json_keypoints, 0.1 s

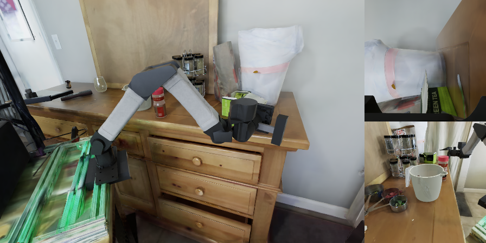R 548 -82 71, 85 52 -1, -3 3 -100, 48. Camera 119 -593 355, 26 85 -46, 94 -33 -8
{"arm": {"points": [445.7, -143.9, 72.4, 549.3, -82.6, 104.9, 547.1, -80.7, 36.7]}}

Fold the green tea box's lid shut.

{"arm": {"points": [457.2, -139.7, 72.4, 561.4, -78.7, 104.0, 558.2, -76.3, 35.9]}}
